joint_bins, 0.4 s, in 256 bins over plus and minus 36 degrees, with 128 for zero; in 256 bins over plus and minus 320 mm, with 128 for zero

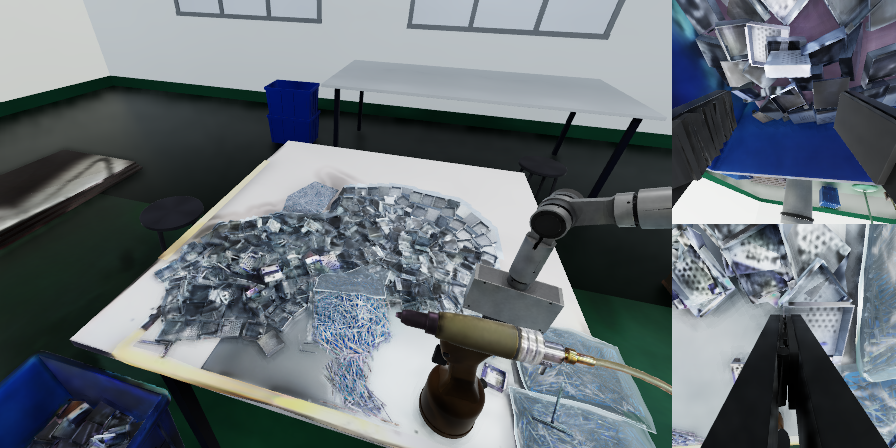R joints 35 47 -37 -72 114 59 69, 648 -330 53, 1 0 -100, -41 -91 -1, 1. L joints 22 -2 13 -113 -108 38 -77, 331 541 -72, -34 -23 -91, 81 -57 -16, 72. Base. Camera 251 -3 624, 81 -1 -59, 1 -100 3

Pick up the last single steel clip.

129 146 145 142 131 129 123 0 128 128 128 128 128 128 128 255 128 128 128
